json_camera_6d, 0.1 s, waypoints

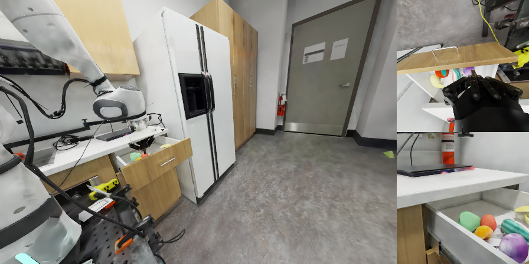R -301 110 652, -7 84 54, -77 30 -56, 0. Camera 449, -13 -95 -30
{"arm": {"position": [-0.301, 0.110, 0.652], "rotation": [0.632, 0.460, -0.624, -0.772, 0.296, -0.563], "gripper": 0.000}}

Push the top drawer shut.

{"arm": {"position": [-0.265, 0.119, 0.623], "rotation": [0.644, 0.551, -0.530, -0.746, 0.298, -0.596], "gripper": 0.000}}
